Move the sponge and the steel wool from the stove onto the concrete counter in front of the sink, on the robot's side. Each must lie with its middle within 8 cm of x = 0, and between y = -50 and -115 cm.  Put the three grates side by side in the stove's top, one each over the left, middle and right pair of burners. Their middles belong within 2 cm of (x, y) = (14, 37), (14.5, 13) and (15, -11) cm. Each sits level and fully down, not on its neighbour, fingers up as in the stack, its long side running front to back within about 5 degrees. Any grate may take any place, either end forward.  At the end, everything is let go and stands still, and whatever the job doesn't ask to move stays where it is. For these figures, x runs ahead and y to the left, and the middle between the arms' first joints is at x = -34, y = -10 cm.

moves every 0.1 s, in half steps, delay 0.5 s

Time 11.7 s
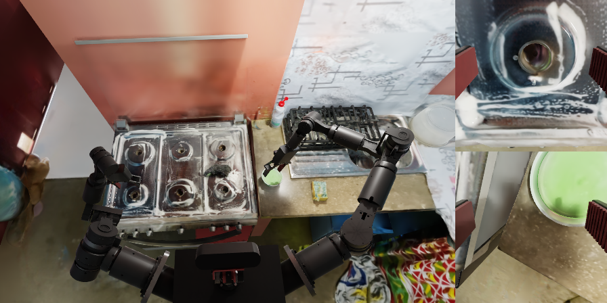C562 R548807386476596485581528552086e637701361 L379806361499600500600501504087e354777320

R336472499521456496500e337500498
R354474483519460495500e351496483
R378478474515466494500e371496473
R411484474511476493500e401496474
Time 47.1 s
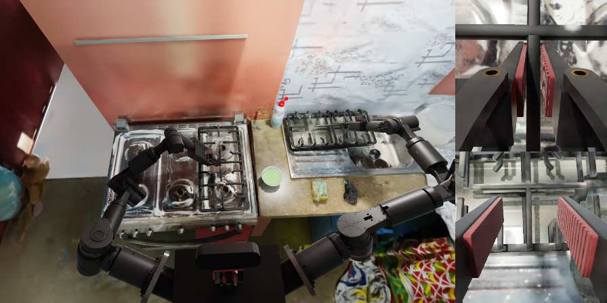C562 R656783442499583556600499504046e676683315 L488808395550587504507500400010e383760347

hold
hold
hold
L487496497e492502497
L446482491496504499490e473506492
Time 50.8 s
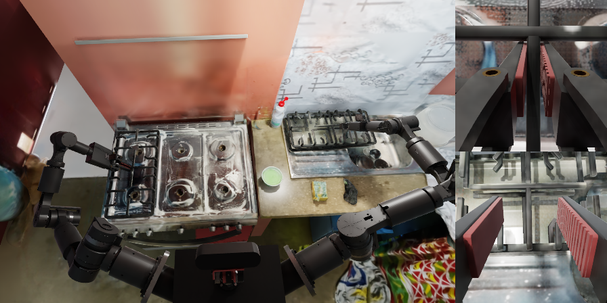C562 R656783442499583556600499504046e676683315 L375807386551586503507499400010e324752309

L500516500
L500512500
L500510500
L498510503
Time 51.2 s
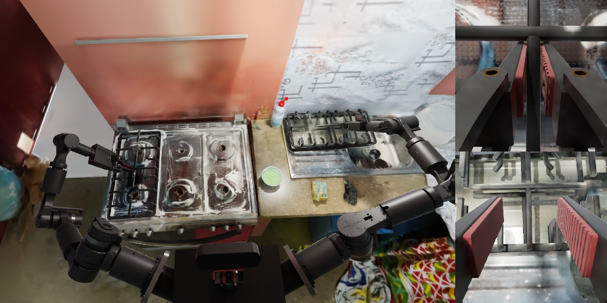C562 R656783442499583556600499504046e676683315 L375811387552585503507499400010e325754308

L498510503
L498508503
L496504499
L494504498
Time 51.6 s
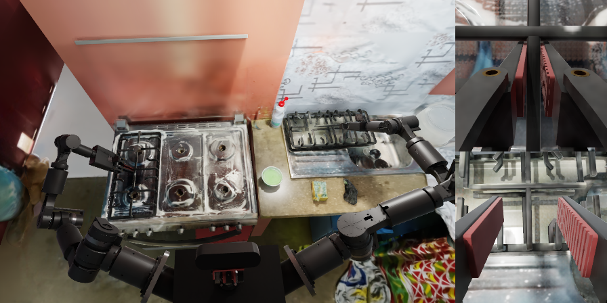C562 R656783442499583556600499504046e676683315 L375814387552585503507499400010e325755308

L494502498
L492502497
L492504497
L492502497
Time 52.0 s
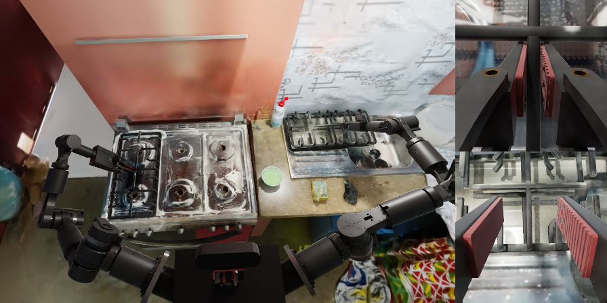C562 R656783442499583556600499504046e676683315 L375815388553585503506500400010e326755308

L492502497
L492504497
L492504497499500502490
L492502497
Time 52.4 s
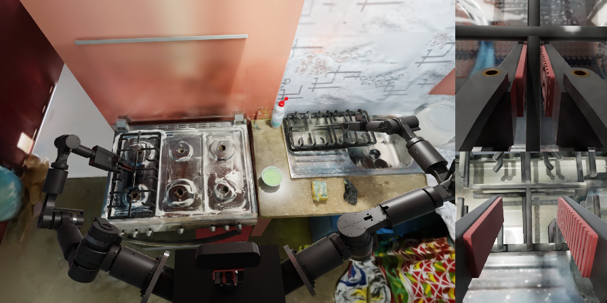C562 R656783442499583556600499504046e676683315 L374815388553585503506500400010e326755308

L492502497
L492504497499498504490
L492504497
L490502497
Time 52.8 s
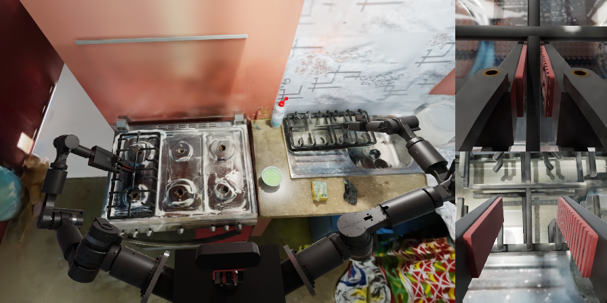C562 R656783442499583556600499504046e676683315 L373815388553585504506500400010e325755308

L490502497
L491504495
L491504495
L492502497
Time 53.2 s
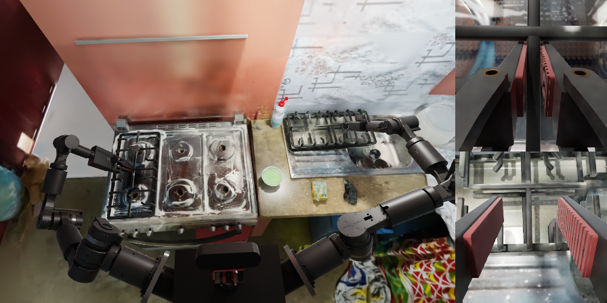C562 R656783442499583556600499504046e676683315 L373815388552585504507501400010e325755307

L492502497
L492504497
L492504497
L492502497
L492502497
L492502497
L492502497
L492504497
L492504497
L492502497
L492502497
L497500498499500502536
L500498500499500502536
L500498500499500502531
L498502496499500502511
L495504496
L495504496
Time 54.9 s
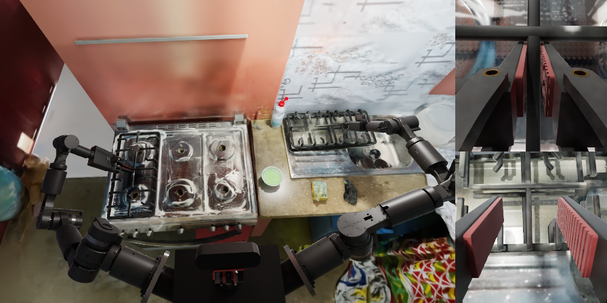C562 R656783442499583556600499504046e676683315 L372815388552585504507501400015e325755307

L498504496
L498506496
L497504498
hold
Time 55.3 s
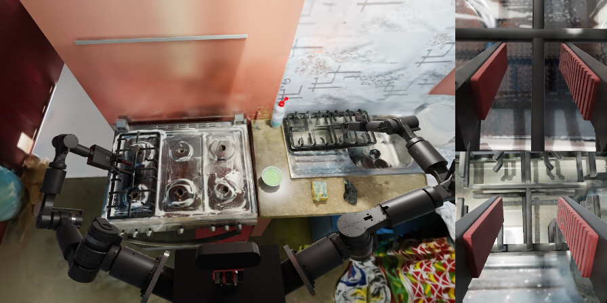C562 R656783442499583556600499504046e676683315 L372813389552585505507501400045e324753308

hold
L472460501e491476511
L421380497e476430522
L412358495e474420520
L454422500e487456510
L489480501
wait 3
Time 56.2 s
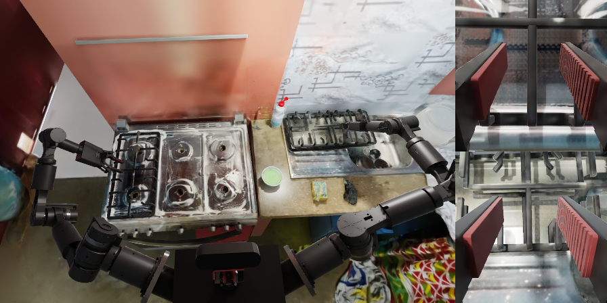C562 R656783442499583556600499504046e676683315 L360795387552586504507500400045e322747310

R498518516502498501500e496506515
R492562552502496501500e486528557
R490618581500496503500e474558599
R490660581e465584610
R499666560500502500500e467592591
R506626528e480572555
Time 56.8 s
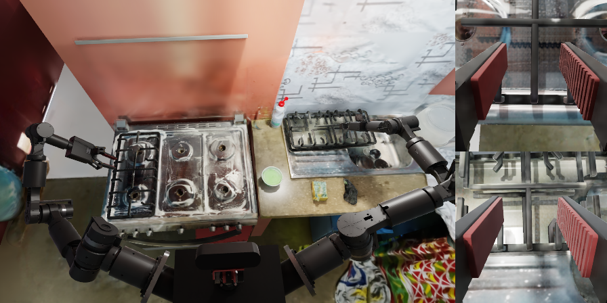C562 R655784443498582557600499505046e674685319 L359793387552585505507501400045e321743311

R505558506e491532521
R502512501
hold
hold
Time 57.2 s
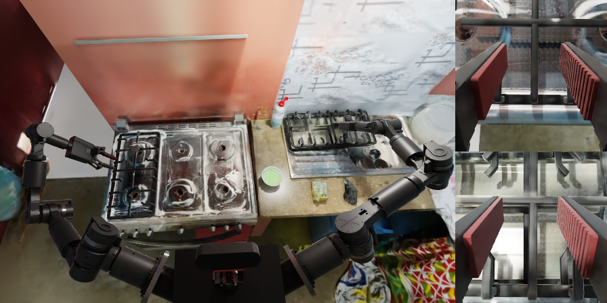C562 R654812459496581558600500506046e670696333 L359793387552585505507501400045e321743311

hold
R500500500500500500460
R500500500500500500460
R500500500500500500468
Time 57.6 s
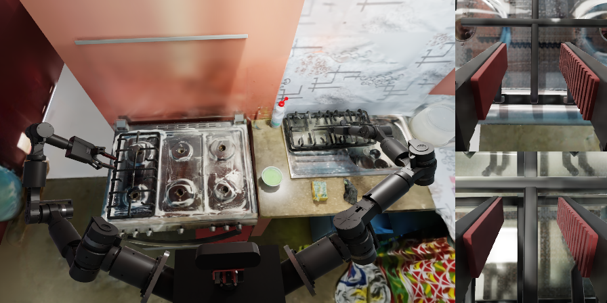C562 R654819460497582557600500506046e668702338 L359793387552585505507501400045e321743311

R500500500500500500488
R500500500500500500491
R500500500500500500491
R500500500501500498491
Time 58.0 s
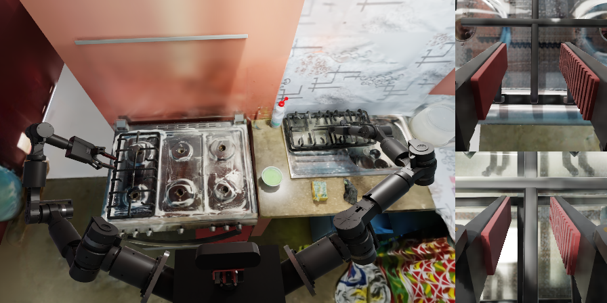C562 R654819460497582557600500506013e668702338 L359793387552585505507501400045e321743311

R500490500
R500478500
R502470501
R499466504
R500460510
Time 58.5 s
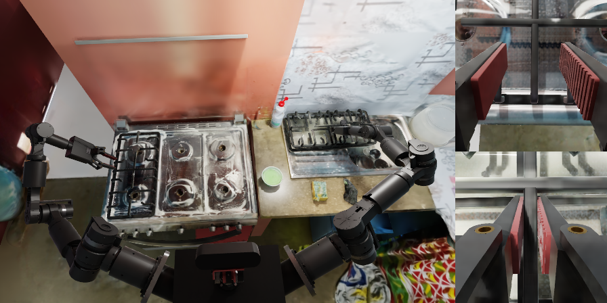C562 R655819460497582557600499506011e668702338 L359793387552585505507501400045e321743311

R500468513
R499472504
R496470495
R496468492
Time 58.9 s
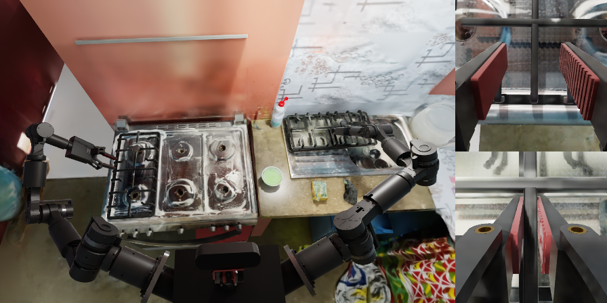C562 R654817457497584555600498507011e669700337 L359793387552585505507501400045e321743311

R500472497
R501480506
R500486510
R500488510
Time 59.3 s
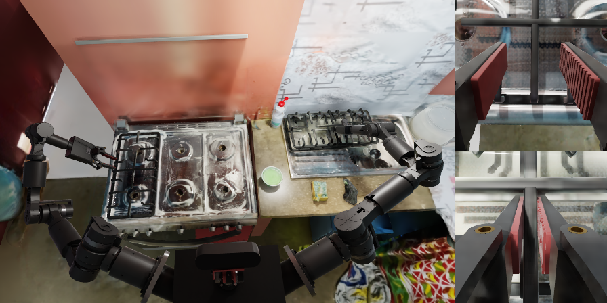C562 R654813456497583555600498507011e669698335 L359793387552585505507501400045e321743311

R500490510
R500490510
R499492507
R499494504
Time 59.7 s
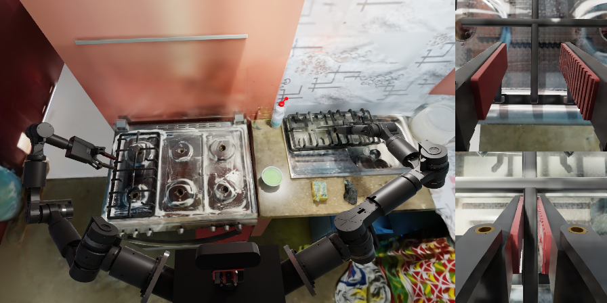C562 R654811454497583555600498507011e670696333 L359793387552585505507501400045e321743311

R500496503
hold
hold
hold
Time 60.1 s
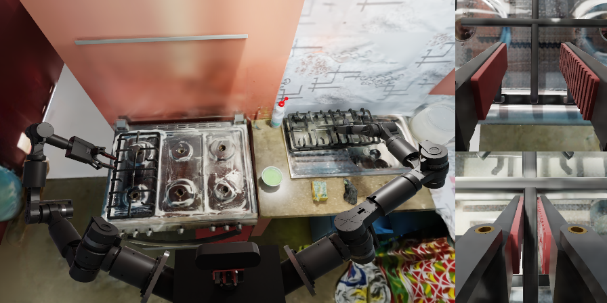C562 R654810455497583556600498507011e670695333 L359793387552585505507501400045e321743311

R514478460493500499491e510474475
R537446377480500497491e527434417
R543446354478502498491e530434399
R529472421490502500491e517468442
R505490484
R496496502
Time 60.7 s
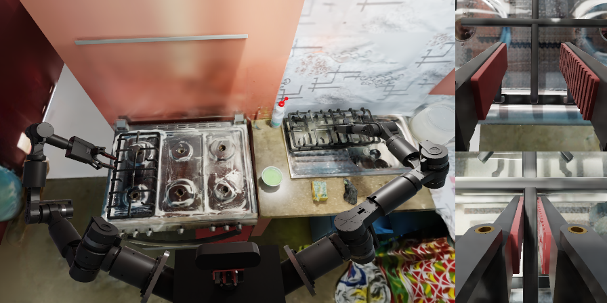C562 R654808452497584555600499507010e671693330 L359793387552585505507501400045e321743311

hold
hold
hold
R484500495497496500491e500502500
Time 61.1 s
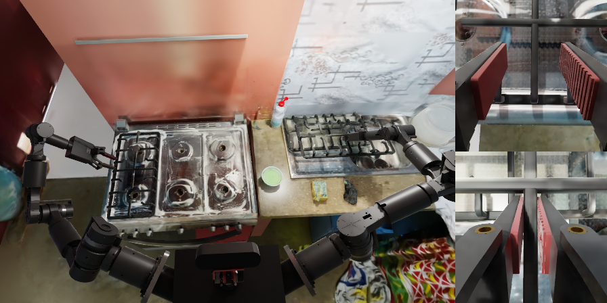C562 R660801434498588547600499506010e675685319 L359793387552585505507501400045e321743311

R442494483494482501491e501502498
R389486467490462503491e502504497
R345474445489446504491e504506495
R317462423489436504491e505506494
R312448402490426503491e505508496
R320438386494418501491e505508496
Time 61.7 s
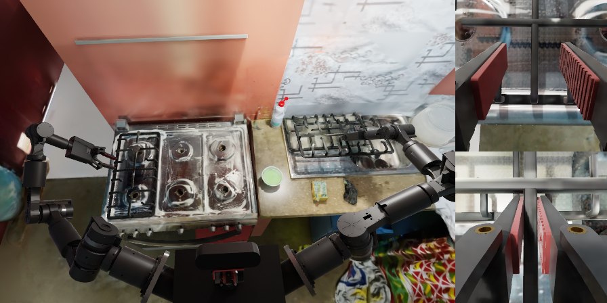C562 R656800432496589545599499511010e675685318 L359793387552585505507501400045e321743311

R341436376497418500491e505508496
R373440376498422499491e504508498
R406448386500434500491e504506498
R436460410501450498491e502506497
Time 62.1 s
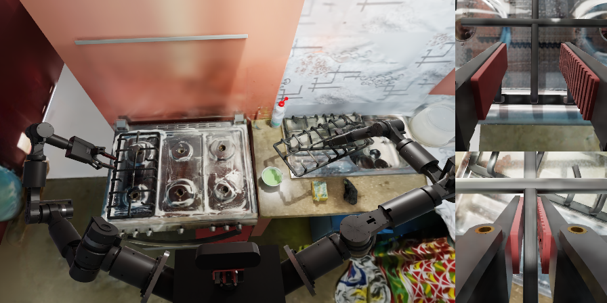C562 R621793416477592530582503556010e676686317 L359793387552585505507501400045e321743311

R466476443501470498491e501504498
R487490477500490500491e500502500
R496498495
R498500496
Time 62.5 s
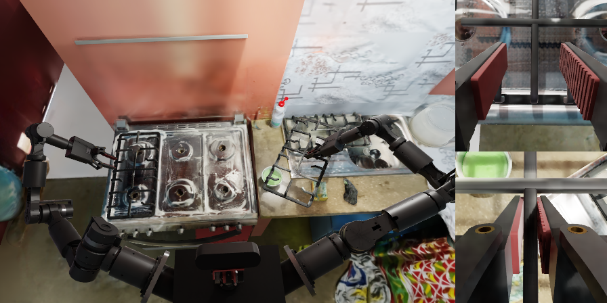C562 R593780388465593510533502594010e677688317 L359793387552585505507501400045e321743311

R498500496
R498500496
hold
hold
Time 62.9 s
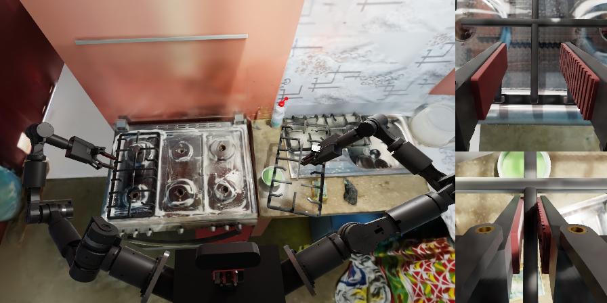C562 R590778383464593508526502596010e677688316 L359793387552585505507501400045e321743311

hold
hold
R492502501499498502491e497500508
R464504507498494506491e486498527
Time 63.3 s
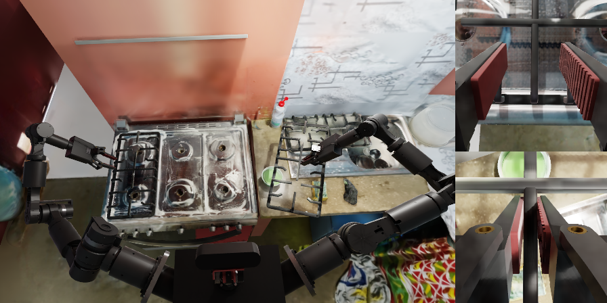C562 R590778383464593508525502597010e677688317 L359793387552585505507501400045e321743311

R427510512495490509491e474496553
R394516516496484512491e455494577
R370522518495482514491e439494592
R353528520493482515491e421492601
R341536518495484514491e403494605
R338544516497486510491e389496601
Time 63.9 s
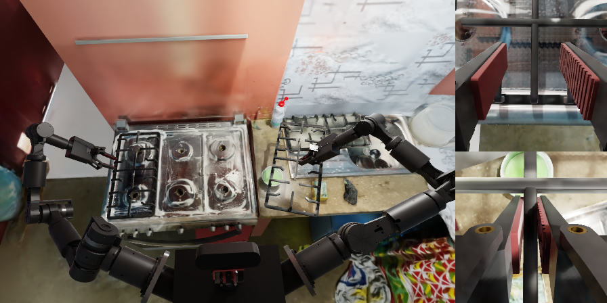C562 R580779385459591504520505598010e672687325 L359793387552585504507501400045e321743311

R339550514498484509491e378498592
R343552512502486507491e369500581
R352554511505488504491e368502565
R365552507506490502491e372504550
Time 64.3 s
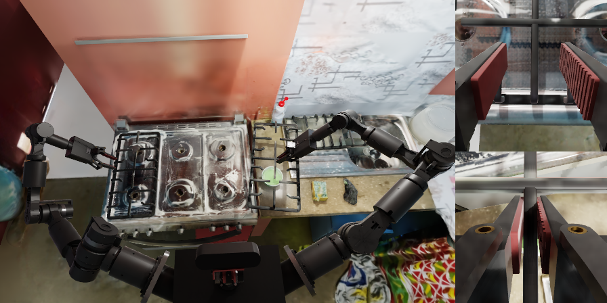C562 R553784389451587496508509599010e658687342 L359793387552585504507501400045e321743311

R381548506510490500491e383504536
R404538504510492500491e402504522
R429528503507494501491e427504512
R459516501e457502507
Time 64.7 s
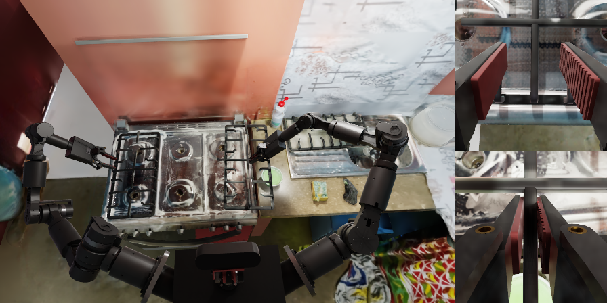C562 R518796393447584493497507600010e630687359 L359793387552585504507501400045e321743311

R484506501e483500502
hold
hold
hold
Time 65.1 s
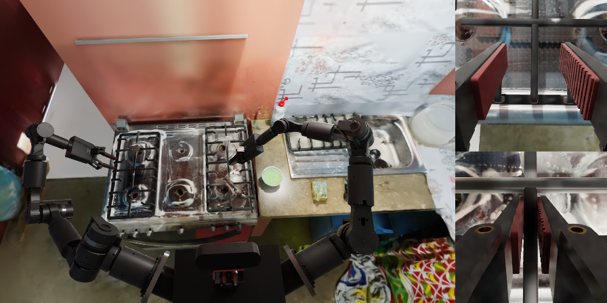C562 R501803394447584495492501600010e614687365 L359793387552585504507501400045e321743311

hold
R498512503502500501491
R496522505
R496526505500500503491
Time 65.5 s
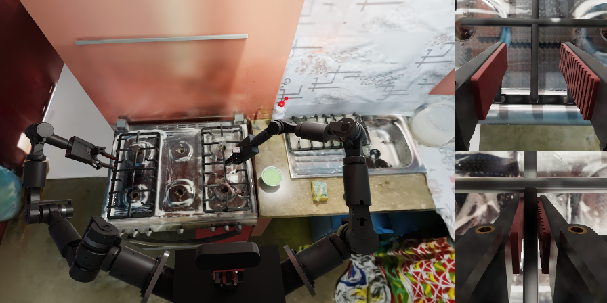C562 R499805394447584495492501600010e609689366 L359793387552585504507501400045e321743311

R496524505e517544511
R496522505499500502491e518546509
R498516506
R500516503
R500516500500500503491
R500514500
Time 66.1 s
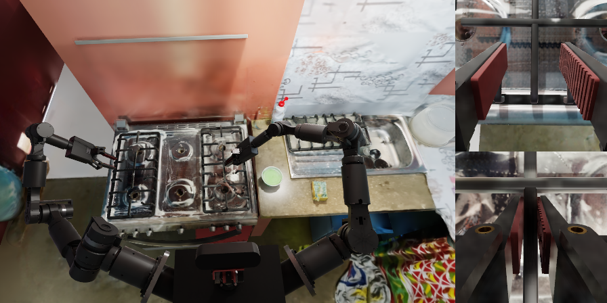C562 R498809395446584495491500600010e610692367 L359793387552585504507501400045e321743311

R500512500
R500512500
R500510503
R500508503
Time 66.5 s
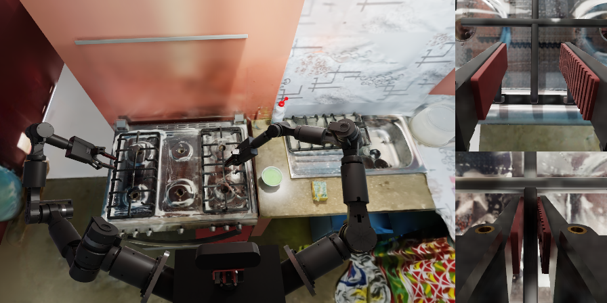C562 R498812395445583495492500600010e611698368 L359793387552585504507501400045e321743311

R499508502e506516502
R500504500e506516502
R504502498
R507504498
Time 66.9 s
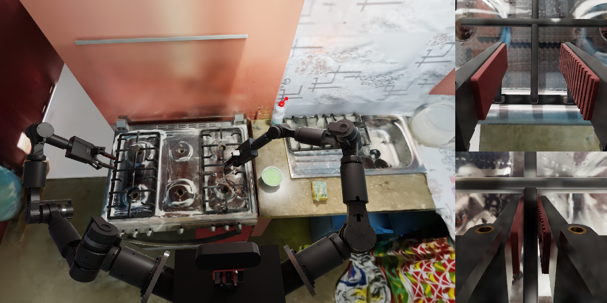C562 R498815396444583495492500600010e612700368 L359793387552585504507501400045e321743311

R507504498
R507504498500500497491
R508504499
R508504499
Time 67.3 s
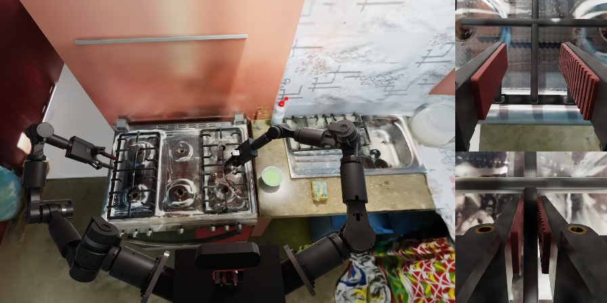C562 R498815396444583495491500600010e613702368 L359793387552585504507501400045e321743311

R510504497
R510504497
R507504498
R508506496
